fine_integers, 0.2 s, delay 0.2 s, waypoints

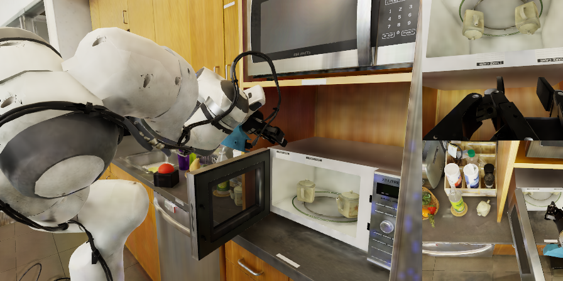R 518 -182 337, 77 -28 -57, 36 93 3, 43. Camera -231 -559 504, 74 65 -19, 65 -76 -4
51801,-18188,33657,4137,21409,-1727,4283

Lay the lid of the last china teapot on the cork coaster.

51251,-11825,32912,4768,22693,-2078,4362
